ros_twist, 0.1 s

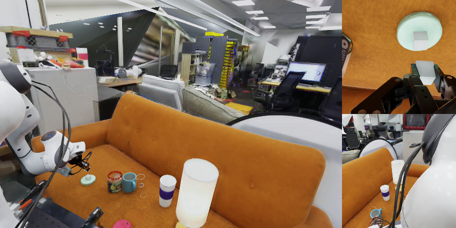R 525 317 119, 47 -1 -88, 2 100 0, 25. Camera -75 -454 820, 87 34 -34, 39 -92 7

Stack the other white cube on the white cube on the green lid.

twist: {linear: {x: 0.000, y: 0.000, z: 0.000}, angular: {x: 0.00, y: 0.00, z: 0.00}}
gripper: {position: 0.000}
